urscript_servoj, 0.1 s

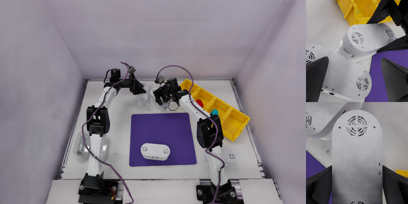R joints 25 134 116 -24 -16 -13, 533 -10 103, 52 55 -66, 71 -70 -2, 70. L joints -4 148 129 -14 71 3, 575 107 142, 21 -96 -18, -84 -28 47, 86. Camera -83 6 989, 55 3 -84, 4 -100 -1
servoj([0.4369, 2.3471, 2.0196, -0.4204, -0.2748, -0.2263]) # right
rq_move(66) # right
servoj([-0.0698, 2.5755, 2.2530, -0.2419, 1.2334, 0.0439]) # left
rq_move(23) # left

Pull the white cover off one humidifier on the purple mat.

servoj([0.4391, 2.3449, 2.0071, -0.4142, -0.2647, -0.2266]) # right
rq_move(175) # right
rq_move(20) # left
